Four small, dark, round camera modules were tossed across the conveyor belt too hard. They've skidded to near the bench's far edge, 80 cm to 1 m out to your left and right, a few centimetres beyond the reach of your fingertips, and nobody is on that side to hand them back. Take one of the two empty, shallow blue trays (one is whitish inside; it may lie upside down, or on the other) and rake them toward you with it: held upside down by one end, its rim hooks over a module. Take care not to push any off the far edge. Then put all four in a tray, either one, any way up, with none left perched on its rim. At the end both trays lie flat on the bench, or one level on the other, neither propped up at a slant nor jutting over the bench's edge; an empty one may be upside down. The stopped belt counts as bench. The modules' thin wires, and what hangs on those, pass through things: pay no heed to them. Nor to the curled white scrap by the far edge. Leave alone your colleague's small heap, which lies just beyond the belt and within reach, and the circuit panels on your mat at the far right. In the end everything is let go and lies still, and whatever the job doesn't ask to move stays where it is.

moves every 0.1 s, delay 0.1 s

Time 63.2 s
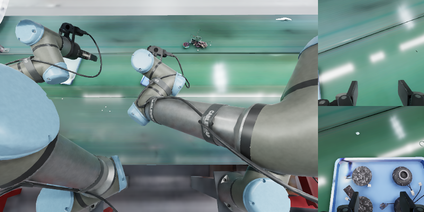C567 R506669368519586547593499464060 L416657382518587546593500464059

R548475500
R542478500
R528485500
R519490500
R508496500
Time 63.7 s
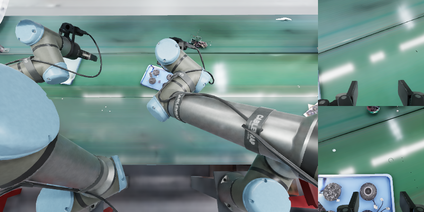C567 R523661368518586547593499464060 L416657382518587546593500464059

R504497500
hold
hold
hold
hold
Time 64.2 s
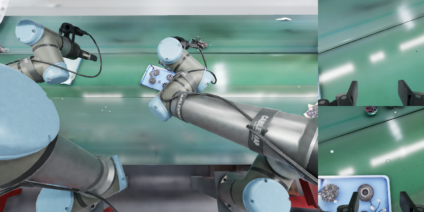C567 R523660368518586547593499464060 L416657382518587546593500464059

hold
hold
hold
hold
hold
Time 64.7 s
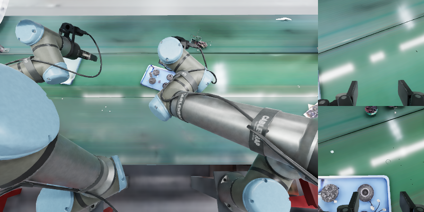C567 R523660368518586547593499464060 L416657382518587546593500464059

hold
hold
hold
